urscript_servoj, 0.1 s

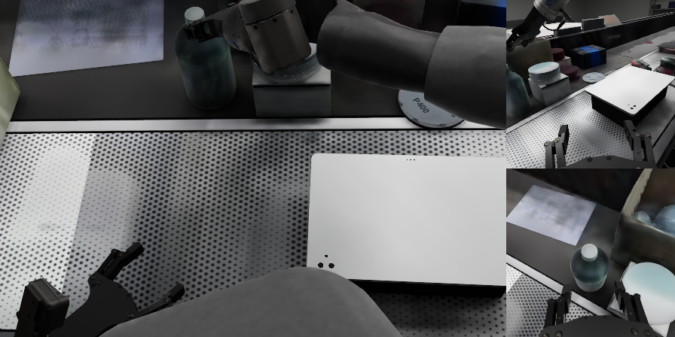R joints 86 28 -93 -74 112 26 -40, 687 -90 258, 77 15 -62, 19 -98 0, 56. L joints 16 51 13 -115 -40 -3 -35, 365 81 206, 46 -88 -9, -89 -46 -1, 71. Camera 4 -4 948, 52 -8 -85, -29 -95 -9
servoj([1.5077, 0.4823, -1.6252, -1.2840, 1.9631, 0.4595, -0.6902]) # right
rq_move(59) # right
servoj([0.2724, 0.8971, 0.2235, -2.0117, -0.7020, -0.0553, -0.6040]) # left
rq_move(6) # left

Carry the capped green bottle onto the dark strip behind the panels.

servoj([1.5069, 0.4867, -1.6223, -1.2871, 1.9607, 0.4563, -0.6912]) # right
rq_move(57) # right
rq_move(0) # left
